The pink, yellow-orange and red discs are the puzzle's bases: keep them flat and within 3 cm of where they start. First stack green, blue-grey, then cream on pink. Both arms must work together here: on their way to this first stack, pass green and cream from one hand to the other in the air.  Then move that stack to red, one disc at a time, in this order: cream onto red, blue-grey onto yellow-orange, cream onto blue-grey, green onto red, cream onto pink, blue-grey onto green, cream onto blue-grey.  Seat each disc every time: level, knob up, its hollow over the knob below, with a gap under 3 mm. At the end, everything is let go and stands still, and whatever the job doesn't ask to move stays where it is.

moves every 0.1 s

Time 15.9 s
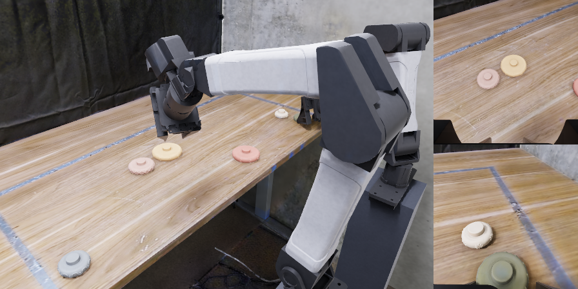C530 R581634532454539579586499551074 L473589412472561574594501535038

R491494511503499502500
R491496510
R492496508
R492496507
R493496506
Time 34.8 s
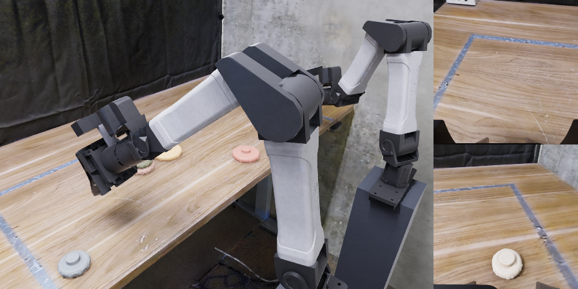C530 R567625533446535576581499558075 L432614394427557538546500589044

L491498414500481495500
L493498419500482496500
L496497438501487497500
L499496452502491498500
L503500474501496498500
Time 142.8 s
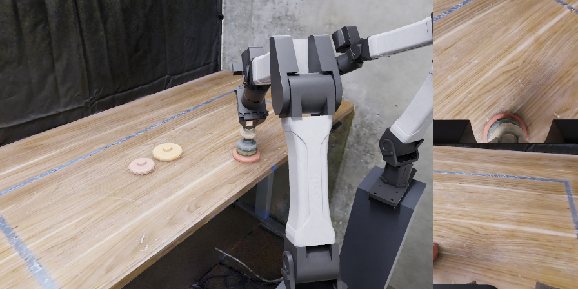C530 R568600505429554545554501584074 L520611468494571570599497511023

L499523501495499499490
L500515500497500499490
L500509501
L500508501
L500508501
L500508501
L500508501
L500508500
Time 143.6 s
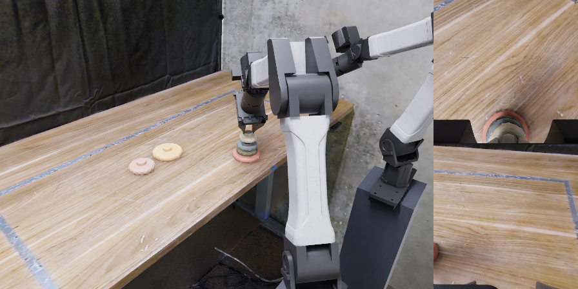C530 R568600505429554545554501584074 L520614468494572569599497511023

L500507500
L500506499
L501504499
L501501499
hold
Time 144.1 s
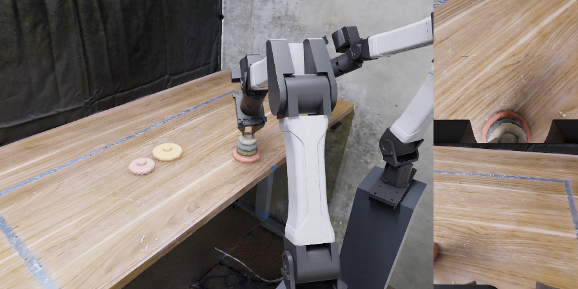C530 R568600505429554545554501584074 L520616469494573568599497512023

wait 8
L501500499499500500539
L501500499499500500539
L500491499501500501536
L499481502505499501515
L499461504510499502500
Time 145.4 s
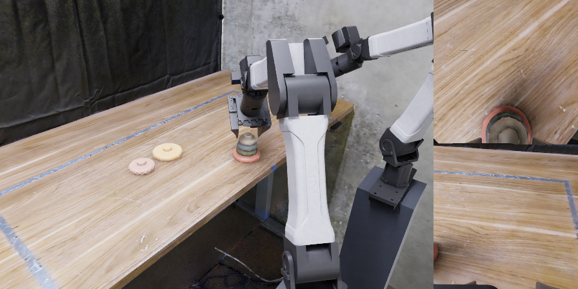C530 R568600505429554545554501584074 L520617467495575566599497512061

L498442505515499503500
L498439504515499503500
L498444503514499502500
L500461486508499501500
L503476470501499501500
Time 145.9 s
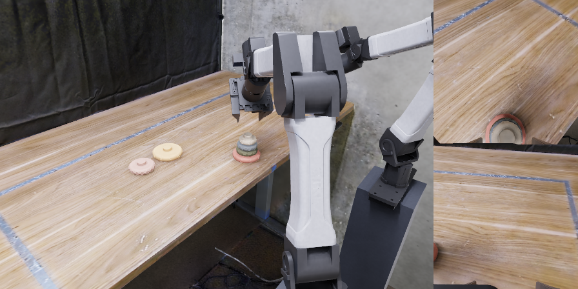C530 R568600505429554545554501584074 L520603466494568573599497511060

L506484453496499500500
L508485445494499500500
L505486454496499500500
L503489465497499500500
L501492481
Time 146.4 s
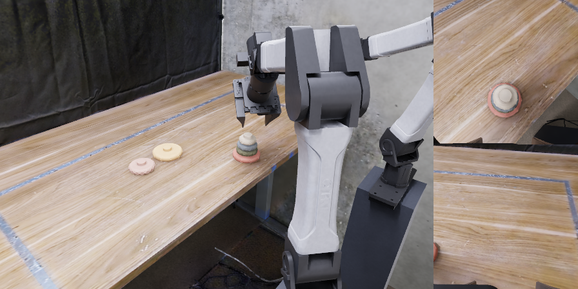C530 R568600505429554545554501584074 L523599449495574567599497512060

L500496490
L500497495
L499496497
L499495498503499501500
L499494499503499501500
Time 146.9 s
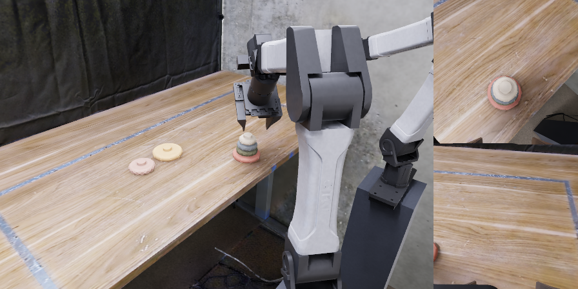C530 R568600505429554545554501584074 L523600447495576565599497512060

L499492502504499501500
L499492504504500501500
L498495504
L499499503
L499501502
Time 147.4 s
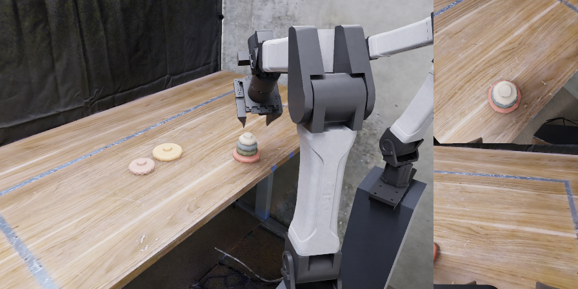C530 R568600505429554545554501584074 L523598447495573568599497512060

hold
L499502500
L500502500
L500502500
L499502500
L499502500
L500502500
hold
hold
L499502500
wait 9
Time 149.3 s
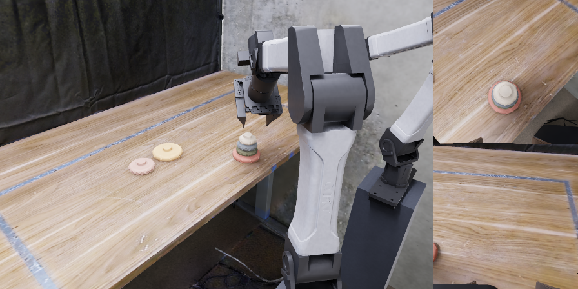C530 R568600505429554545554501584074 L523598448494573568599497512060

done
